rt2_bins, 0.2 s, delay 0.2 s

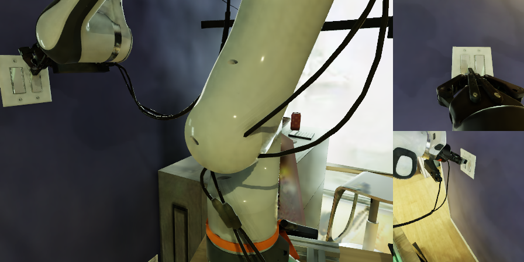R 574 -152 439, 83 -18 -53, 21 98 1, 0. Camera -85 423 460, 34 -91 -23, -94 -35 0

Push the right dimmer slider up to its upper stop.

0 130 123 126 129 127 128 255
